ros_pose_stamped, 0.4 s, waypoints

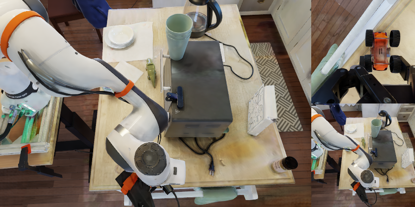R 556 -416 60, 3 -1 -100, -59 81 -3, 54. Camera 562 -500 832, 1 45 -89, 100 -8 -2
pose: {position: {x: 0.5559, y: -0.4165, z: 0.0595}, orientation: {x: -0.310, y: 0.951, z: -0.010, w: 0.011}}
gripper: {position: 0.0540}

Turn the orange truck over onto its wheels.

pose: {position: {x: 0.4800, y: -0.3536, z: 0.0807}, orientation: {x: -0.091, y: 0.996, z: -0.001, w: -0.001}}
gripper: {position: 0.0140}
